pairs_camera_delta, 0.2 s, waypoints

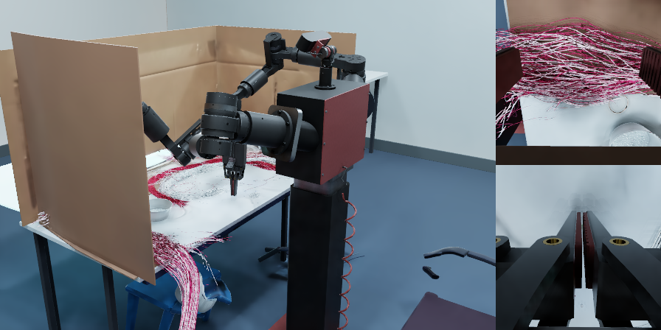R -57 110 2073, -2 94 34, -93 -14 34, 2. L -388 109 1614, -1 95 32, -82 -19 54, 86. Camera 848, 0 -94 -34

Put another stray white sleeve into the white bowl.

R: position x=-18 y=-11 z=-13 rotation rx=-2.4 ry=+0.9 rz=+4.8 grip=-1 | L: position x=+0 y=+0 z=+0
